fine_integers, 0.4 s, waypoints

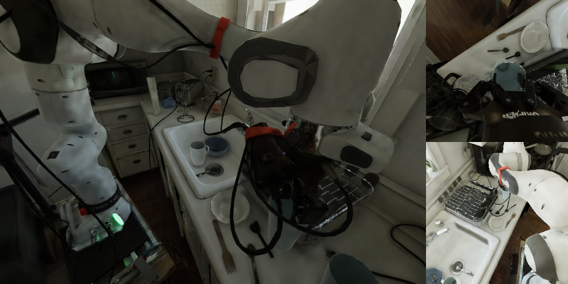R 273 -548 237, 2 -3 -100, 71 70 -1, 56. Camera -3 -599 553, 58 60 -54, 72 -70 0
27296,-54767,23728,12009,28744,-303,5619

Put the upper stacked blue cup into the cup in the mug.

29373,-47105,21259,11568,29082,-48,8404
